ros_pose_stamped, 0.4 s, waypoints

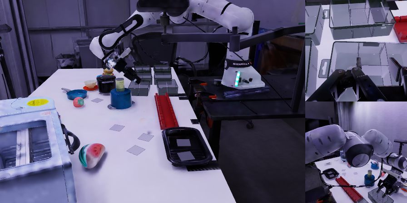R 514 -139 70, -76 10 -64, 11 99 3, 49. Camera 500 1313 534, -4 -92 -38, -100 5 0
pose: {position: {x: 0.5143, y: -0.1387, z: 0.0696}, orientation: {x: -0.045, y: -0.904, z: -0.035, w: 0.424}}
gripper: {position: 0.0493}

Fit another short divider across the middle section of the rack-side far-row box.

pose: {position: {x: 0.5155, y: -0.1390, z: 0.0700}, orientation: {x: -0.045, y: -0.904, z: -0.036, w: 0.424}}
gripper: {position: 0.0619}
